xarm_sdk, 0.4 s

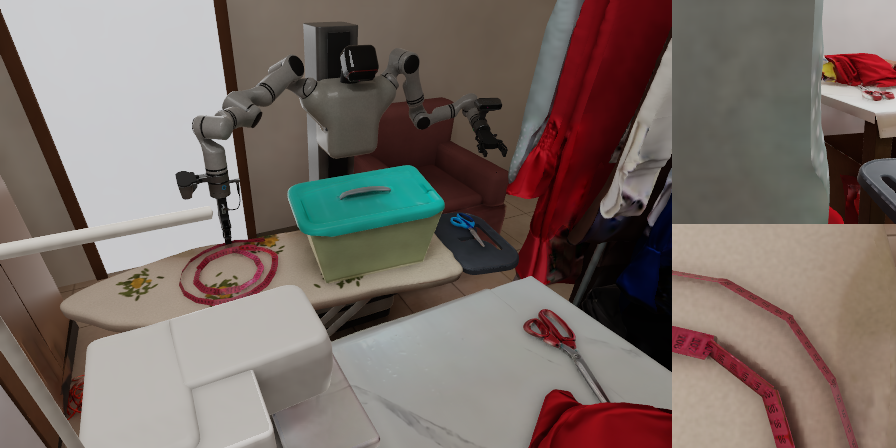R 336 -539 4, 3 -2 -100, -100 -2 -3, 29. L 335 424 119, 91 -34 -24, -35 -94 0, 62. Camera 1328 -604 644, -78 32 -53, 38 92 0
right.set_servo_cartesian([336.4, -539.4, 4.1, -178.5, -1.4, -89.0])
right.set_gripper_position(397)
left.set_servo_cartesian([334.7, 424.3, 119.2, -178.9, -76.3, -21.6])
left.set_gripper_position(850)

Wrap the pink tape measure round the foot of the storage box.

right.set_servo_cartesian([335.8, -541.4, -4.5, -178.7, -1.5, -88.8])
right.set_gripper_position(384)
